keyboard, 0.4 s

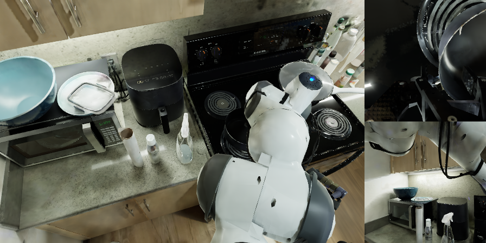R 375 826 509, 2 98 17, -100 0 7, 50. Camera 1007, 0 84 54, 100 0 0

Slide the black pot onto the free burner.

> a2 f37 w7 j1
